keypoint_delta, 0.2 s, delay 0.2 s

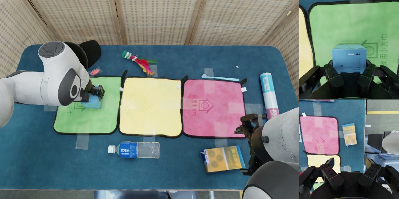R 227 443 42, 0 100 0, -4 0 -100, 85. L -265 701 302, 1 100 0, -100 1 4, 70. Camera 746, -1 93 38, 100 1 0

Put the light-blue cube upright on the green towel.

L499490488484498503512500498
